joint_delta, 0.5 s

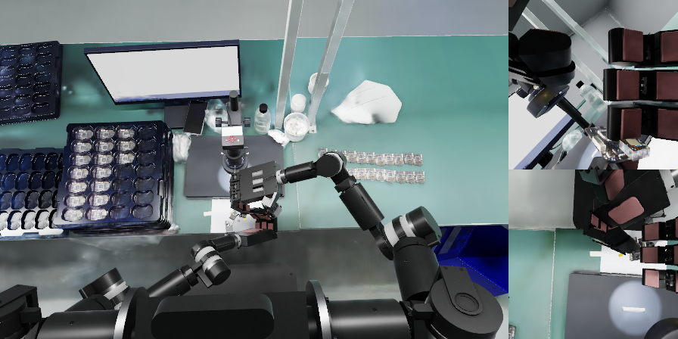R joints 145 -81 -135 -60 95 70 -64, 379 -100 208, -79 30 -54, 62 45 -65, 74, tips -31 89 163, -12 167 191, -17 191 168, -15 210 139. L joints 61 108 148 50 146 32 141, 429 -59 68, 64 20 -74, -37 93 -7, 0, tips -14 -101 156, -23 -89 112, -29 -107 89, -29 -126 65. Camera 60 -48 1466, 34 -2 -94, -4 -100 1

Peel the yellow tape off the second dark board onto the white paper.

R499462486545493476478500t500500500i501500500m500500500r500500500 L500500500499500499500500t500500501i500500500m501501499
